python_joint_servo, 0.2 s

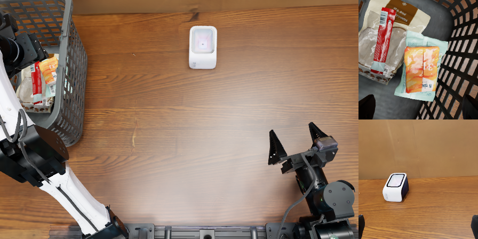R joints 8 1 0 -2 -5 8, 241 -202 203, 97 22 -3, 22 -96 -16, 101. L joints 28 125 136 -82 7 2, 434 456 246, 35 5 -94, 40 -91 10, 76. Camera 24 34 915, 34 5 -94, 0 -100 -5
right.servo_j([0.132, 0.010, -0.001, -0.043, -0.094, 0.131])
right.gripper.move(0.101)
left.servo_j([0.489, 2.175, 2.372, -1.432, 0.126, 0.028])
left.gripper.move(0.076)

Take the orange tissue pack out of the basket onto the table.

left.servo_j([0.488, 2.181, 2.352, -1.420, 0.134, 0.039])
